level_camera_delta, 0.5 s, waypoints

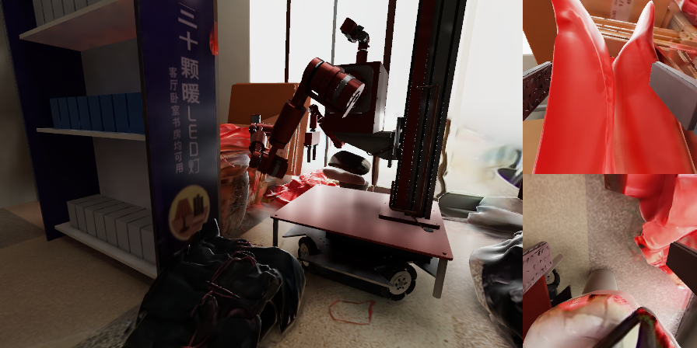R 311 246 1525, 0 100 1, 48 -1 88, 94. L -22 88 1379, 4 14 99, -1 99 -14, 78. Camera 626, 0 22 98, 100 -1 0

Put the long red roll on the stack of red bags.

R500500500500500500500 L500501501500500500439
